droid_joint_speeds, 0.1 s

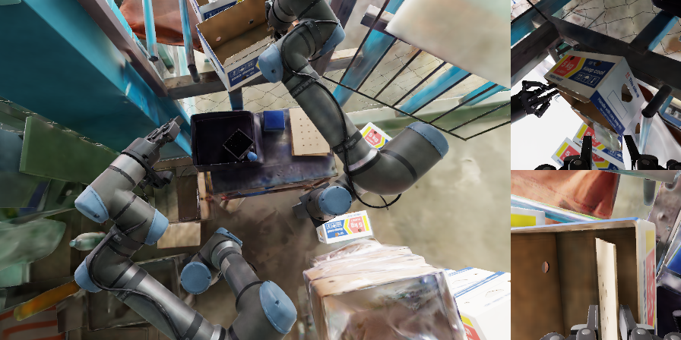R joints -78 -92 -73 -83 86 101, 605 -331 1113, 36 -1 -93, -93 -1 -36, 22. L joints -68 -60 -108 -76 27 195, 432 81 1181, 51 -74 -43, 40 65 -65, 30. Camera 83 9 1886, 17 -9 -98, -47 -88 0

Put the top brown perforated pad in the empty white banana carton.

[0.03, 0.00, 0.19, -0.23, -0.06, 0.01, 0.75, 0.00, 0.00, 0.00, 0.00, 0.00, 0.00, 0.66]
